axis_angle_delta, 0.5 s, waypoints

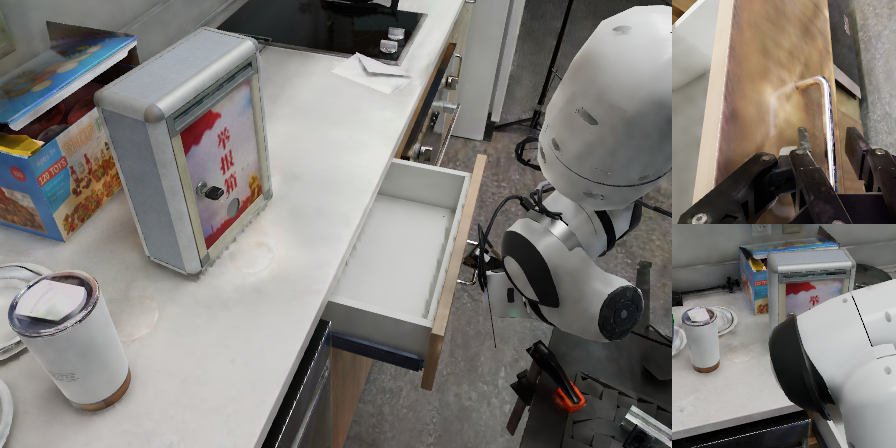R 482 -164 83, 65 -47 -59, -74 -22 -63, 32. Camera 290 518 808, 43 -59 -68, -81 -59 0

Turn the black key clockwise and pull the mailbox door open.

position: -4.1 3.4 6.2; rotation: -0.27 -0.68 -0.68 7.8; gripper: 4.4
